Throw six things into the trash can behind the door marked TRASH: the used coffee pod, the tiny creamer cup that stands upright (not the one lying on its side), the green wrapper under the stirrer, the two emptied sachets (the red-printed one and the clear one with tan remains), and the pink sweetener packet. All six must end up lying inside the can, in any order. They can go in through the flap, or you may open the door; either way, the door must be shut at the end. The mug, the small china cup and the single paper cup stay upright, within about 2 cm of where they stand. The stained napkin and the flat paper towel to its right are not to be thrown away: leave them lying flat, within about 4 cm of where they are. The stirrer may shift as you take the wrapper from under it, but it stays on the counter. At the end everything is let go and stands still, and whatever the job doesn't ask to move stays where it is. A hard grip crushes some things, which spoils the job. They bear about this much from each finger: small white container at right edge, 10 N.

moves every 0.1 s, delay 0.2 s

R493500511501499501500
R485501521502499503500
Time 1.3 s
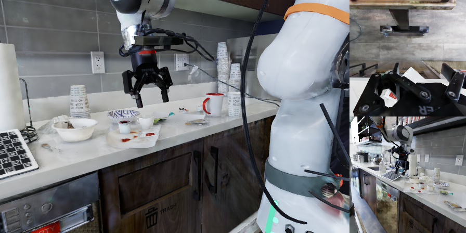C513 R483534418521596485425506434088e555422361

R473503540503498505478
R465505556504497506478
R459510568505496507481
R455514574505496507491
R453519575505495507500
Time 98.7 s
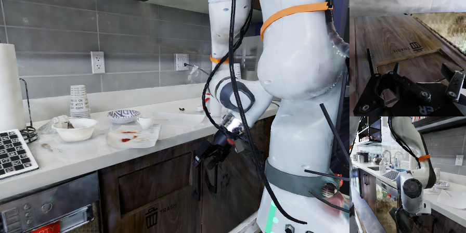C513 R519595444443582506436460434087e537434398

hold
hold
hold
hold
hold
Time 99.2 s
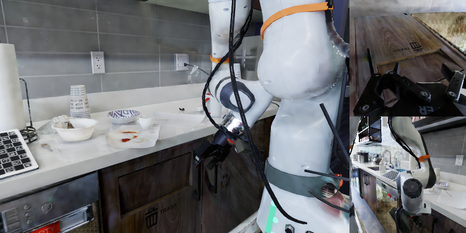C513 R519595444443582506436460434087e537434398

hold
hold
hold
hold
hold
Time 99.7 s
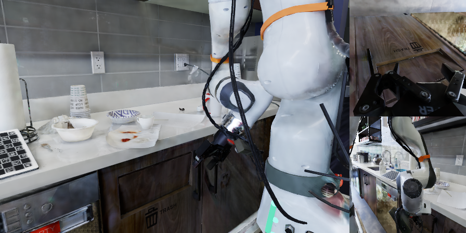C513 R519595444443582506436460434087e537434398

done
